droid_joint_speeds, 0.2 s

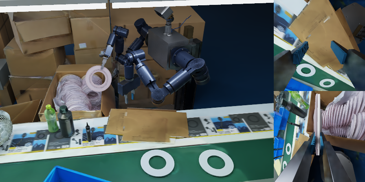R joints 149 -110 62 108 17 -125 -111, 525 -165 250, 54 38 -75, -13 -85 -52, 8. L joints -154 -85 147 -100 -65 121 -12, 474 233 199, 0 -1 -100, -92 -38 1, 52. Torso joints 529. Base. Camera 1002 1489 1201, -35 -75 -56, -91 42 0

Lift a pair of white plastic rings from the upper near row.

[-0.93, 0.01, 0.38, 0.59, 0.47, 0.91, -0.10, 1.00, -0.19, -0.42, 0.16, 0.41, 0.01, -0.10, 0.81, 0.53, 0.000, 0.000, 0.000, 0.00]
